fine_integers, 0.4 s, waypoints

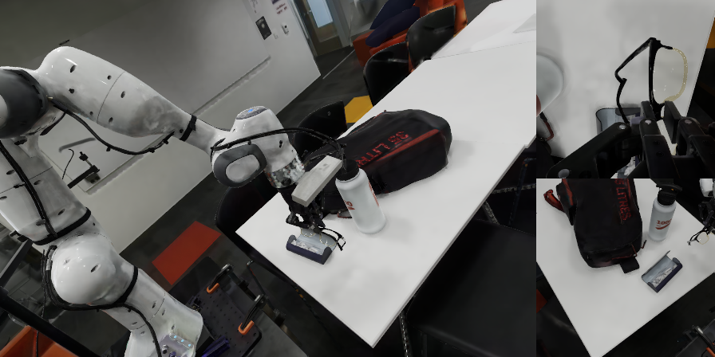R 427 -176 197, 0 -2 -100, -100 -7 0, 12. Camera 156 -692 681, 36 82 -44, 68 -56 -48
42714,-17610,19699,22841,-21344,145,1246

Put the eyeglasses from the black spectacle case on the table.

43555,-19476,9866,23118,-21245,-54,0
